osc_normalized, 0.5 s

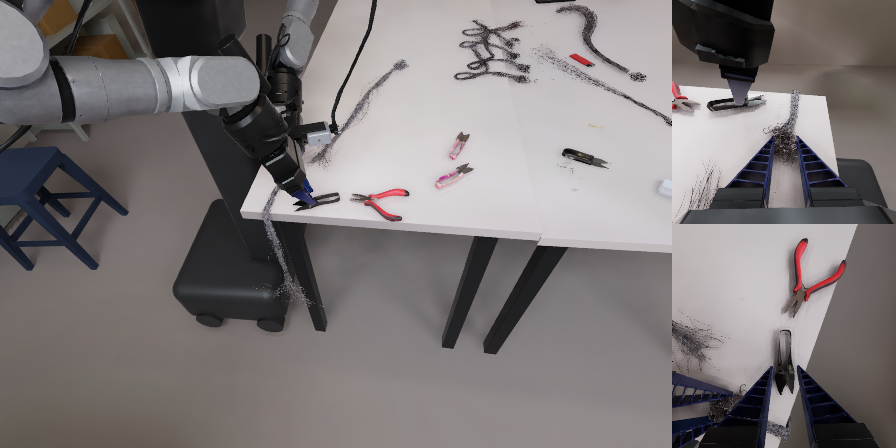R 200 -268 28, 39 13 -91, 32 -95 0, 36. L 118 -196 10, 5 -85 -53, -100 -6 0, 33. Camera 365 -774 552, -15 63 -76, 99 12 -10

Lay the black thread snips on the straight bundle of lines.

[0.037, 0.013, -0.058, -0.004, -0.005, 0.013, 0.30, 0.000, 0.000, 0.000, 0.000, 0.000, 0.000, 0.46]
